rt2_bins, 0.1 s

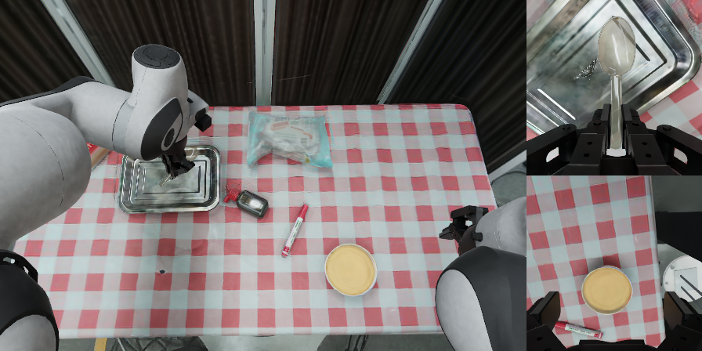R 327 -241 297, -1 1 -100, -100 0 1, 85. L 493 293 117, -18 12 -98, -53 -85 -1, 8. Camera 201 36 882, 37 6 -93, 15 -99 0

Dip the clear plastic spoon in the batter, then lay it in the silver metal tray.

0 128 128 128 128 128 128 0 130 131 118 128 127 128 255
